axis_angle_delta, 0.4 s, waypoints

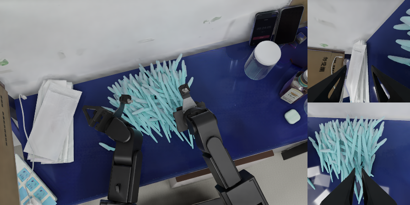R 492 -94 66, 51 16 -85, 14 -98 -11, 15. L 560 186 79, 74 59 -33, -9 -40 -91, 61. Camera 219 74 1221, 27 -7 -96, -25 -97 0

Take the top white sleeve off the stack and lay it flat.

right position: 0.3 -0.3 0.3; rotation: -0.40 -0.47 -0.79 0.5; gripper: 1.6
left position: 3.6 -0.1 -3.1; rotation: 0.76 0.61 0.20 11.3; gripper: 5.5
